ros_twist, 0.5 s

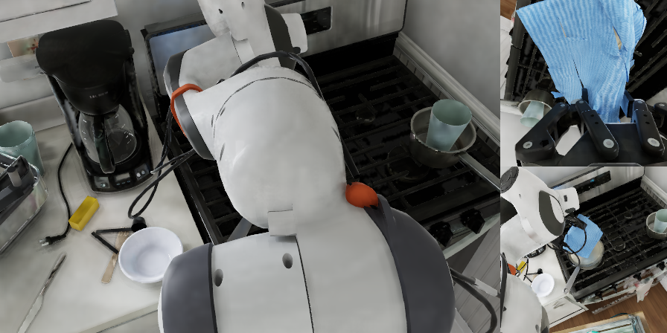R 459 -90 325, 26 -32 -91, 78 62 0, 45. Camera -243 115 969, 64 -14 -76, -22 -98 -1

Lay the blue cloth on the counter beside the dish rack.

twist: {linear: {x: -0.019, y: 0.122, z: -0.001}, angular: {x: 0.00, y: -0.01, z: 0.36}}
gripper: {position: 0.006}
